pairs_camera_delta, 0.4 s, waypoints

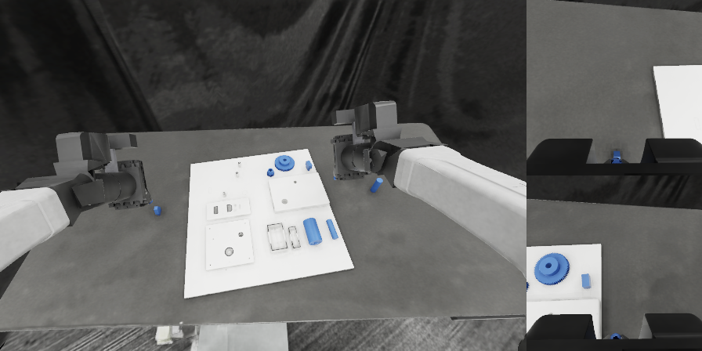R 195 -5 580, -7 -9 99, 99 -11 6, 9. L -290 59 551, -5 -5 100, 99 -12 4, 10. Camera 544, -2 -61 -79

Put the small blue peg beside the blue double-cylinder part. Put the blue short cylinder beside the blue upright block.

R: position x=+51 y=+12 z=+0 rotation rx=+1.6 ry=+3.5 rz=+4.6 grip=-9 | L: position x=-47 y=+8 z=-1 rotation rx=+3.9 ry=-4.1 rz=-3.1 grip=-10
